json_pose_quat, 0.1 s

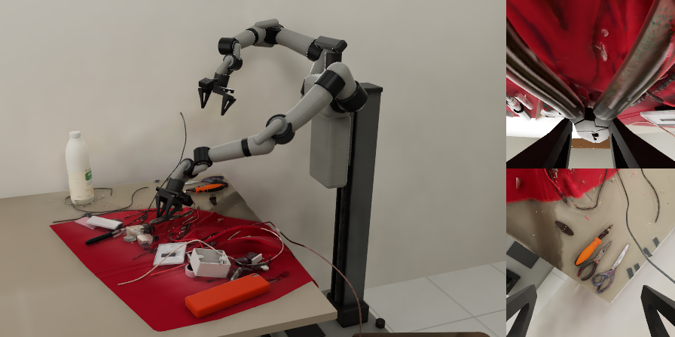R 401 -151 360, 31 3 -95, 60 -78 17, 89. L 653 78 57, 50 36 -79, -60 80 -2, 30. Camera 919 1698 820, -32 -88 -34, -94 34 0
{"right": {"position": [0.401, -0.151, 0.360], "rotation": [0.039, 0.931, 0.330, 0.150], "gripper": 0.089}, "left": {"position": [0.653, 0.078, 0.057], "rotation": [0.310, -0.304, 0.896, 0.095], "gripper": 0.030}}

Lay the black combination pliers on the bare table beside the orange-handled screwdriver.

{"left": {"position": [0.658, 0.070, 0.068], "rotation": [0.317, -0.299, 0.896, 0.088], "gripper": 0.000}}
